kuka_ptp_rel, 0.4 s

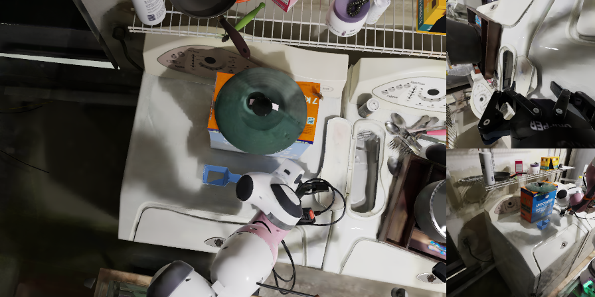R joints -30 11 -3 -134 -93 153 37, 471 -352 41, 19 -67 -72, -20 69 -69, 88. Camera 256 -96 1401, 21 4 -98, 17 -98 0

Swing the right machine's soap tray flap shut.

PTP_REL {A1 0.11, A2 0.05, A3 -0.10, A4 0.06, A5 -0.16, A6 -0.05, A7 0.26}
GRIP(88.6)
